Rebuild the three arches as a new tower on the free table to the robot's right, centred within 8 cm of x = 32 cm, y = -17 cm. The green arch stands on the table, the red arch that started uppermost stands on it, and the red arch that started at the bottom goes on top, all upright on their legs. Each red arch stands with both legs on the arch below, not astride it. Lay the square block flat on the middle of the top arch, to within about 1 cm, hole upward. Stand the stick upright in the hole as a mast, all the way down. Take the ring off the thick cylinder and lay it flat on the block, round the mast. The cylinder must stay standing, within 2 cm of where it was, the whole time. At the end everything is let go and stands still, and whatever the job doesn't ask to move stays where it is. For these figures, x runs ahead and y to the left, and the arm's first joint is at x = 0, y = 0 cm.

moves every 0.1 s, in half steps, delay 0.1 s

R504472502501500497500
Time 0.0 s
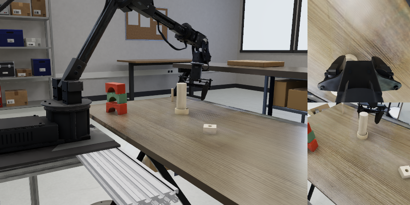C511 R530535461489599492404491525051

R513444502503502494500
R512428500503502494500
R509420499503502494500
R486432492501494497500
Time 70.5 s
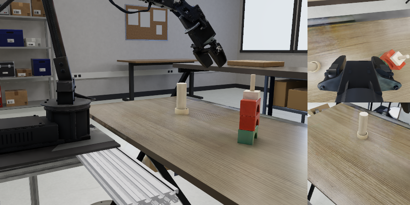C511 R538507420559579515466509594050

R461510573516478468500
R460510571517478469500
R460516571517478474500
R460520571519478477500
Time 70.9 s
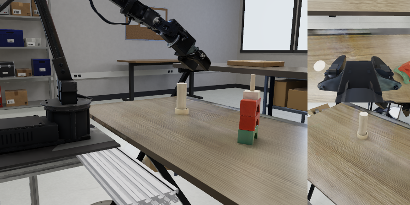C511 R531509433572562531456507589050

R459524570520476479500
R458528568523476480500
R461542564520476482500
R462550559520480486500
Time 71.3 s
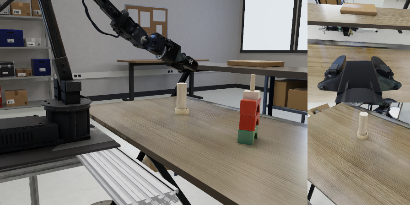C511 R524510446577540550444504583050

R475568533513488495500
R487574510505496501500
R495554499
R494544497499500503500
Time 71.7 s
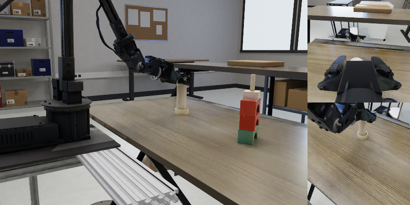C511 R521521452575531558438501579050

R495540499
R492544498501500502500
R495534499
R496528500
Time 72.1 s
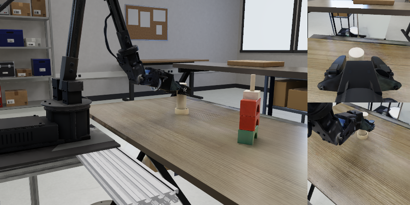C511 R521528452576529559438501579050

R497522499502500499500
R498520501
R500518500
R499516503503500498500
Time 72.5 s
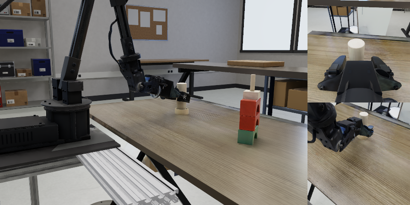C511 R521532452576530559439501579050

R499516503
R498514501
R500504500
hold
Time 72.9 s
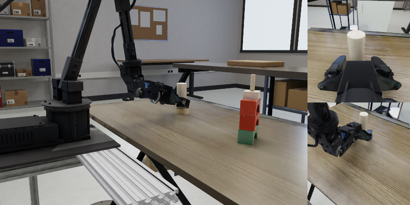C511 R521535451575530558439501579050

R498496501
hold
hold
hold
hold
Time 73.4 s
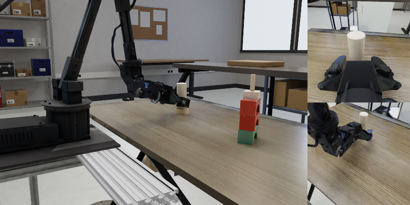C511 R521535451576529559439501579050

hold
R500508504
R502516508
R503518510501498502500
R502516508
